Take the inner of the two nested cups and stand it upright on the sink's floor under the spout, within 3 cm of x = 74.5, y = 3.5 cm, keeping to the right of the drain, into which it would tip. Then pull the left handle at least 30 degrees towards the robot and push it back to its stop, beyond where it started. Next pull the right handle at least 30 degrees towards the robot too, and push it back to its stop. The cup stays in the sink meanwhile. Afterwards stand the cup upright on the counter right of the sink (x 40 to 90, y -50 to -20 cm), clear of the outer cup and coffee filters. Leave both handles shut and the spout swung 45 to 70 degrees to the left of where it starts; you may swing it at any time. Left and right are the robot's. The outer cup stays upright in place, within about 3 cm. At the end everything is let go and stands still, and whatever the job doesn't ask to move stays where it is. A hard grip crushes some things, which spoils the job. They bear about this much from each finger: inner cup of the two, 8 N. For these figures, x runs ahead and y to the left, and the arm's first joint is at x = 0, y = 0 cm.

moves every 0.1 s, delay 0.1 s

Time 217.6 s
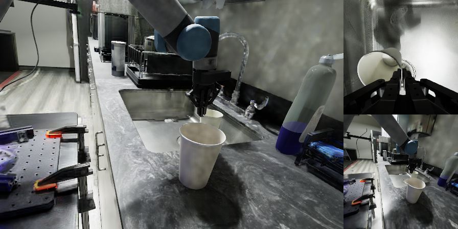C523 R535564416513599506410515459004

R501496501
R501496501
R501496501
R501497500
R500498500
hold
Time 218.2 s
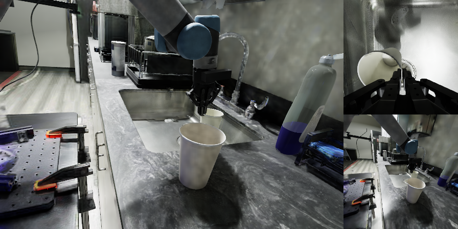C523 R536563416514599506410515459004

hold
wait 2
R500494499
R500488498
R500471494
R501458491
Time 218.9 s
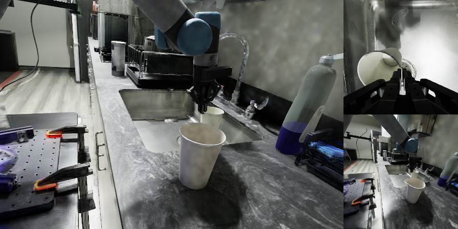C523 R535559415514599506410515459004

R503442483
R505435477
R510440461
R514449450
R518469437
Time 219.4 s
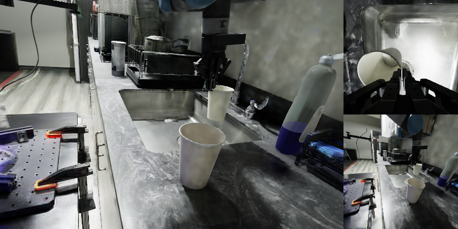C523 R538534402514599506410515459004

R520482432
R522495427
R523499426
R523501427
R523502427
